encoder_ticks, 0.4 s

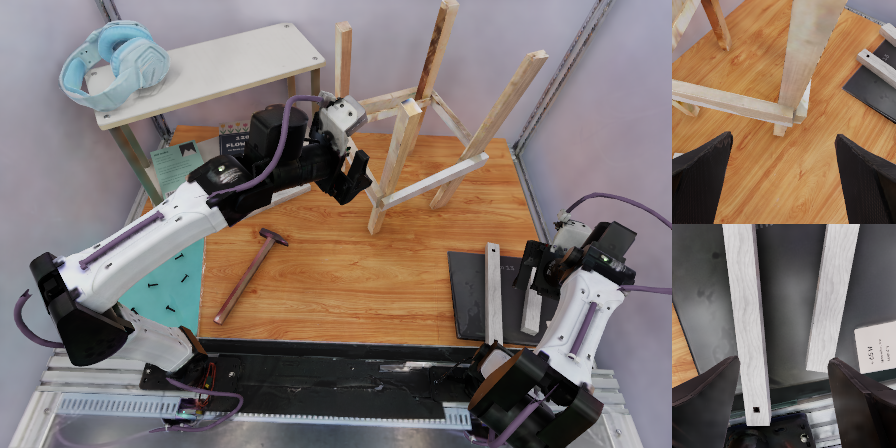R joints -40 55 48 -55 -14 -20, 175 -416 136, 50 -12 -86, -27 -96 -2, 69. L joints -47 79 86 -23 5 5, 289 -17 359, 59 -75 -29, -79 -61 -5, 71. Camera -173 15 846, 57 -1 -82, 3 -100 3
1596,2672,2593,1426,1893,1820,69,1517,2949,3021,1784,2100,2100,71

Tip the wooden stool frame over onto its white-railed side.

1593,2671,2609,1443,1884,1806,68,1499,3035,3166,1814,2149,2175,69
